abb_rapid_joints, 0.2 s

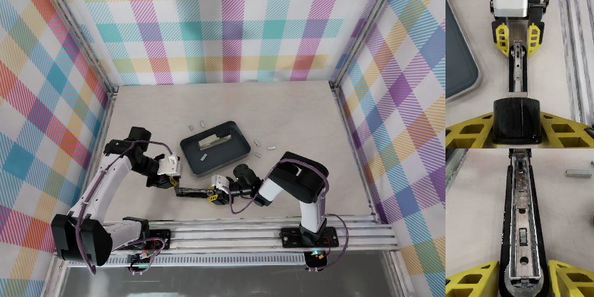R joints 52 111 28 53 -33 -17, 172 57 14, 3 90 -43, 100 -3 0, 36. L joints -9 67 55 -72 37 80, 176 175 158, -2 -61 -79, -100 2 1, 27. Camera -164 2 951, 50 0 -87, -1 -100 -1
T_ROB_R: MoveAbsJ [51.6,111.2,28.0,52.9,-32.9,-16.9], vmax, fine, tool0;
T_ROB_R: g_MoveTo 35.5;
T_ROB_L: MoveAbsJ [-9.1,67.5,55.5,-71.9,37.1,79.7], vmax, fine, tool0;
T_ROB_L: g_MoveTo 26.7;

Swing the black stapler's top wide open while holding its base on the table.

T_ROB_R: MoveAbsJ [51.8,110.8,27.8,52.2,-33.3,-17.4], vmax, fine, tool0;
T_ROB_R: g_MoveTo 23.5;
T_ROB_L: MoveAbsJ [-1.5,68.8,57.4,-78.8,27.0,89.8], vmax, fine, tool0;
T_ROB_L: g_MoveTo 20.3;
